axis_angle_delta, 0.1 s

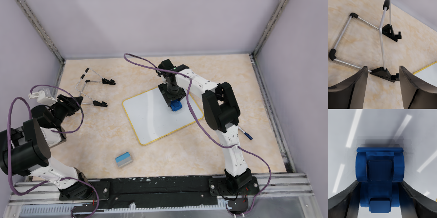R 413 -78 33, 25 10 -96, 42 -91 1, 54. L 387 379 113, 97 -16 -16, -4 -81 58, 44. Camera -115 -33 874, 50 0 -87, -3 -100 -2

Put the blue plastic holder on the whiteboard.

right position: 1.2 0.4 0.0; rotation: 0.54 -0.84 -0.03 3.1; gripper: 1.3
left position: 0.0 0.2 0.2; rotation: 0.15 -0.44 0.88 1.0; gripper: 4.4
